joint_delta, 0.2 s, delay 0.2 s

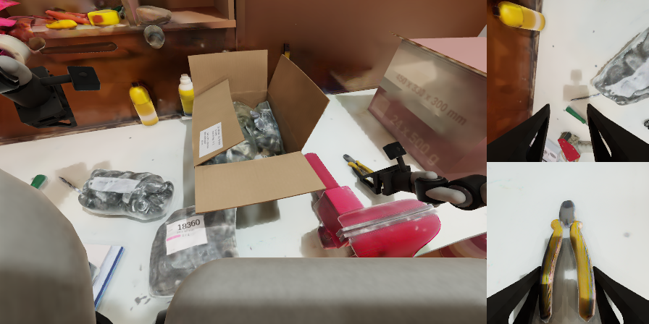R joints -49 75 -81 -91 71 -9 -8, 484 -354 15, 71 27 -65, 35 -94 -1, 61. L joints -78 98 -70 -113 19 31 -40, 452 461 271, 52 17 -84, -71 -45 -54, 45. Torso joints 702. Base. Camera 63 60 517, 70 0 -72, 0 -100 0

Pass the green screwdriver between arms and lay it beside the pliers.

R503499502502497491501522 L519524486549583496566501
